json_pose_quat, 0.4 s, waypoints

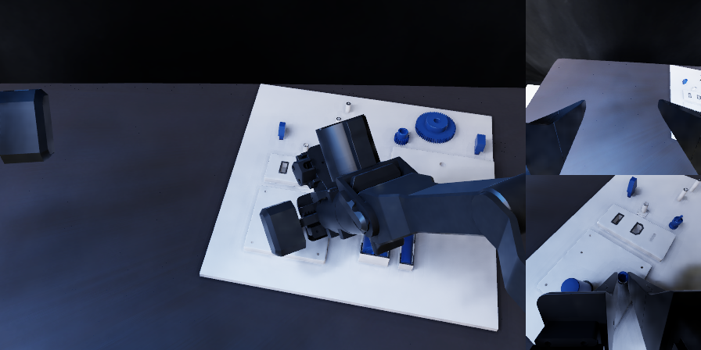R 407 -111 34, 60 20 -78, 32 -95 0, 9. L 350 253 290, 77 1 -63, 1 -100 -1, 86. Camera -103 4 723, 64 -5 -76, -8 -100 0
{"right": {"position": [0.407, -0.111, 0.034], "rotation": [0.053, -0.930, -0.152, -0.329], "gripper": 0.009}, "left": {"position": [0.350, 0.253, 0.290], "rotation": [0.006, -0.904, -0.002, -0.429], "gripper": 0.086}}

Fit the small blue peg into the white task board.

{"right": {"position": [0.407, -0.112, 0.044], "rotation": [0.054, -0.931, -0.154, -0.327], "gripper": 0.023}, "left": {"rotation": [0.006, -0.903, -0.002, -0.429]}}
